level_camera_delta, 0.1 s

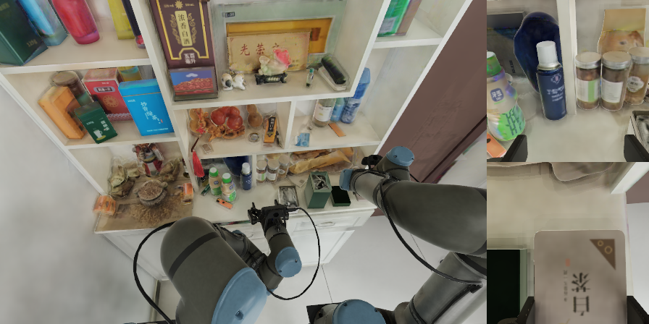R 517 922 578, 0 98 18, 100 0 2, 78. L 63 843 485, -16 38 91, 99 5 15, 87. Camera 972, -2 77 64, 100 2 0

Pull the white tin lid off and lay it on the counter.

R500500500500500500460 L443466512499492497501
